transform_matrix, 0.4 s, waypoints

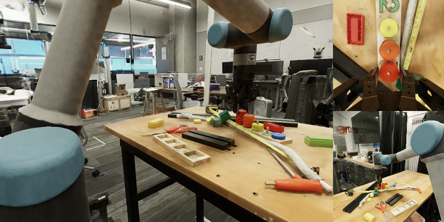R 640 55 74, 0 0 -100, -94 35 0, 38. Camera -15 -306 218, 62 76 -21, 77 -64 -2
matrix: -0.346 -0.938 -0.004 0.640 -0.938 0.346 -0.001 0.055 0.002 0.004 -1.000 0.074; gripper: 0.038

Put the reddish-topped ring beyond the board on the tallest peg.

matrix: -0.346 -0.938 -0.005 0.640 -0.938 0.346 -0.001 0.055 0.002 0.004 -1.000 0.091; gripper: 0.044
